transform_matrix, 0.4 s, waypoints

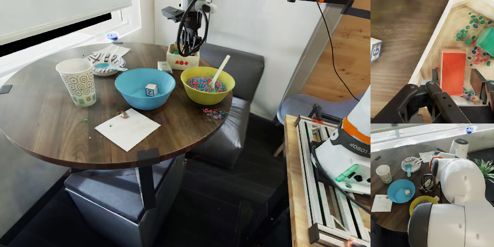R 590 -231 41, -4 7 -100, 71 -70 -8, 47. Camera 342 534 359, 22 -73 -65, -93 -36 9
matrix: 0.704 0.709 -0.044 0.590 0.710 -0.701 0.071 -0.231 0.020 -0.081 -0.997 0.041; gripper: 0.047

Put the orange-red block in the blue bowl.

matrix: 0.704 0.709 -0.045 0.590 0.710 -0.700 0.071 -0.232 0.019 -0.082 -0.996 0.030; gripper: 0.046
